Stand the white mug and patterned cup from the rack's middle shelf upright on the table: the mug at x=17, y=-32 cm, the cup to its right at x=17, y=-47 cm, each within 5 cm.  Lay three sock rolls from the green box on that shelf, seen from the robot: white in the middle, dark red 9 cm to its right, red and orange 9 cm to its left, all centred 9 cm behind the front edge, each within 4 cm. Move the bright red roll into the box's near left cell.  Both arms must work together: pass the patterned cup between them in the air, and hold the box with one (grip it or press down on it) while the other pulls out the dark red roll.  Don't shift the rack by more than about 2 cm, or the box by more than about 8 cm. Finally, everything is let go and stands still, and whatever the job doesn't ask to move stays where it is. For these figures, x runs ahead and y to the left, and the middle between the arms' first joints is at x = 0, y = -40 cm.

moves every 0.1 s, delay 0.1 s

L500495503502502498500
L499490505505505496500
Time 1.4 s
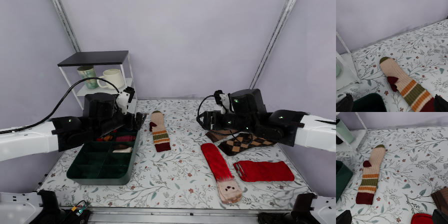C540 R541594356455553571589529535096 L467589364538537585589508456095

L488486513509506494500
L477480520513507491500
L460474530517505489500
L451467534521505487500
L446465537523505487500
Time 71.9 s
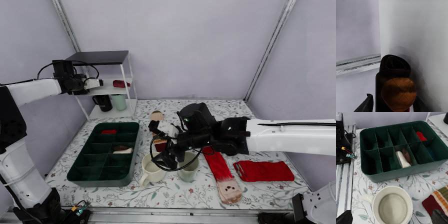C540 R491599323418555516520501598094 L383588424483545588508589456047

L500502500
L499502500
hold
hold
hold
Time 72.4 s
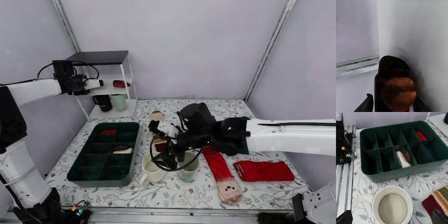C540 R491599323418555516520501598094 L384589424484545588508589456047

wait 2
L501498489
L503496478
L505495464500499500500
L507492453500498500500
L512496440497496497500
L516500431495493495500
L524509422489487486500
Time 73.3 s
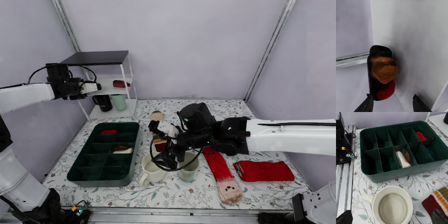C540 R491599323418555516520501598094 L385589411483547587509588454047

L533516417485482478500
L543521420480475468509
L547529420475470461509
L549535421471463458511
L549533422470459459506
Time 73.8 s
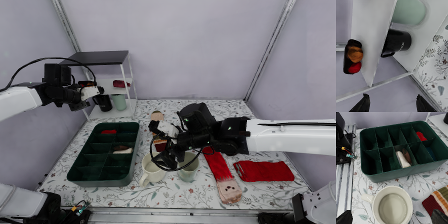C540 R491599323418555516520501598094 L402591386486566574542572444056

L549528424470454462510
L548528426469451465507
L549533430466447470510
L550538432463446474506
L554541439463448479510
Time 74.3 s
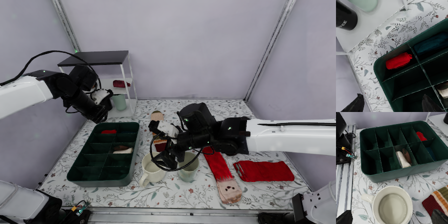C540 R491599323418555516520501598094 L427601362495592539590521462072

L556539445465451483507
L546539456471459489508
L537541464476467493500
L517542471483477497500
L503546474487485501500
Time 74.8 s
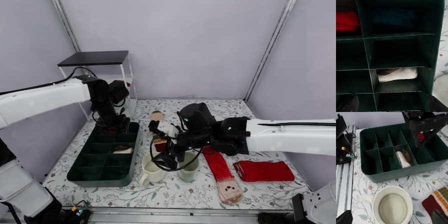C540 R491599323418555516520501598094 L444614350500600508600500498082

L496542479491492502500
L497535485494496503500
L499522491497498502500
L499514492498499502500
L498509491498499502500
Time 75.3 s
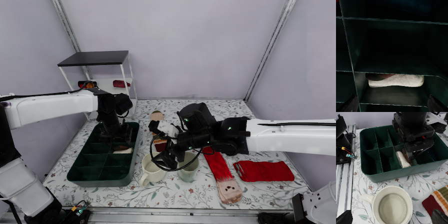C540 R491599323418555516520501598094 L444626346500600501600500507082

L497507489497499503500
L496507488496499503500
L496507487496500503500
L496506488496500503500
L496503491497500503500
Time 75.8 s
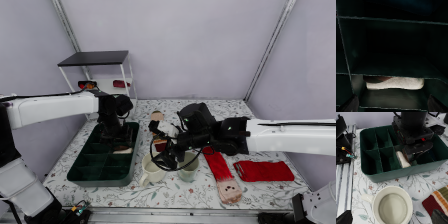C540 R491599323418555516520501598094 L445627345500600500600500508082

L497500495
L497500498
L497500498
L498500499
hold
